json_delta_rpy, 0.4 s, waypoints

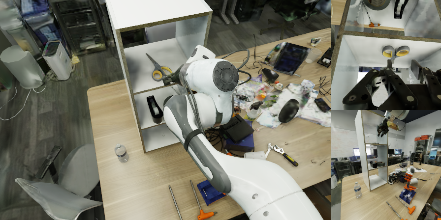R 727 46 696, 72 12 -68, -16 99 0, 44. Camera 201 223 1264, 55 -15 -82, -28 -96 -1

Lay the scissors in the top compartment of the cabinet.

{"arm": {"position": {"x": -1.4, "y": 0.6, "z": 0.1}, "rotation": {"roll": -0.1, "pitch": 0.0, "yaw": 0.0}, "grip": 0.50}}
